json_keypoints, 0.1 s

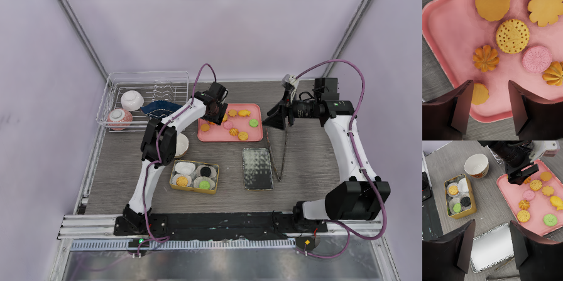R 306 -176 283, 33 88 -36, 88 -42 -22, 50. L 463 21 51, 47 -14 -87, -38 -92 -5, 52. Camera -169 15 944, 50 1 -86, -1 -100 -2
{"right": {"points": [266.7, -280.9, 325.4, 275.0, -161.2, 290.4, 336.7, -190.5, 274.7]}, "left": {"points": [406.7, 37.7, 155.9, 448.9, -12.8, 49.2, 476.5, 54.1, 53.0]}}

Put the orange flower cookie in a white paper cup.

{"right": {"points": [266.9, -280.8, 325.2, 275.4, -161.2, 290.1, 336.5, -190.3, 274.5]}, "left": {"points": [422.0, 40.6, 158.5, 462.1, -15.6, 54.1, 491.7, 49.4, 54.9]}}
